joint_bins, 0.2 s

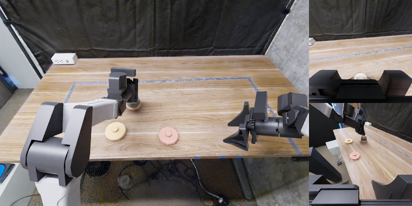R joints -17 87 56 -38 -59 -65, 327 -223 121, 44 76 -48, 87 -50 0, 74. L joints -10 121 80 18 0 0, 576 144 89, 90 -16 -40, -18 -98 0, 41. Camera 15 49 626, 68 -2 -73, -4 -100 -1

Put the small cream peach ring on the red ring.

128 128 128 128 128 128 255 128 128 127 129 128 128 141
